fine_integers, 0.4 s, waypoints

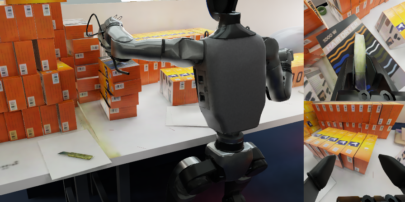R 229 -285 185, 90 33 -28, 33 -94 -6, 82. L 349 240 223, 56 -39 -73, -56 -83 1, 21. Camera -752 578 538, 84 -37 -40, -40 -92 0
22852,-28494,18484,-23066,-3428,-17159,8171,34883,23956,22314,26089,-7982,10319,2116

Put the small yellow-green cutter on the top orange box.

22853,-28479,18491,-23037,-3446,-17163,8180,34895,23945,22439,26079,-7987,10336,7059
